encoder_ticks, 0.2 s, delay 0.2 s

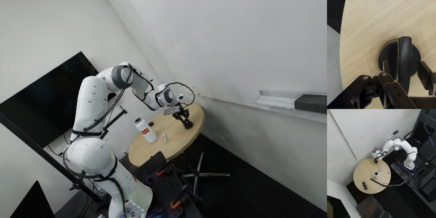R joints 30 48 12 -101 -15 147 9, 481 425 58, -1 -1 -100, -66 75 0, 42. Camera 246 -612 647, 13 92 -36, 78 -32 -53
2392,2592,2180,893,1873,3726,2154,42

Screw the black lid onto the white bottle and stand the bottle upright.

2392,2596,2181,898,1873,3726,2153,42
